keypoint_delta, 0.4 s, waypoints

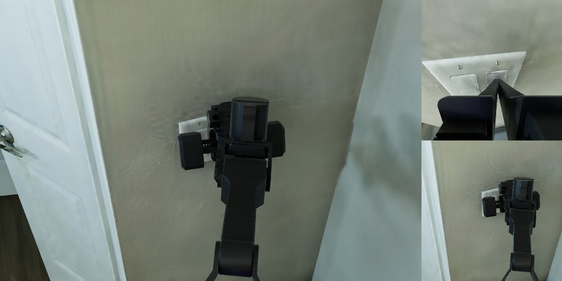R 25 680 732, -18 45 87, 98 0 20, 0. Camera 885, 0 69 73, 100 0 0

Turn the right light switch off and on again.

R499505493501500501501500501
